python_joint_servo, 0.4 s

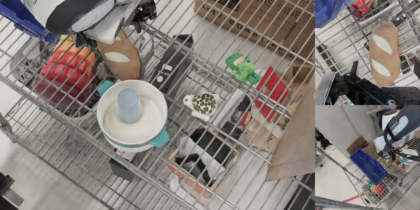R joints 23 45 -15 -98 30 143 106, 673 136 84, 5 15 -99, 89 -46 -2, 88. Camera 323 -244 912, 32 26 -91, 62 -78 0
arm.servo_j([0.405, 0.787, -0.255, -1.710, 0.524, 2.492, 1.852])
arm.gripper.move(0.088)

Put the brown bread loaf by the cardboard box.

arm.servo_j([0.367, 0.908, -0.221, -1.621, 0.544, 2.522, 1.779])
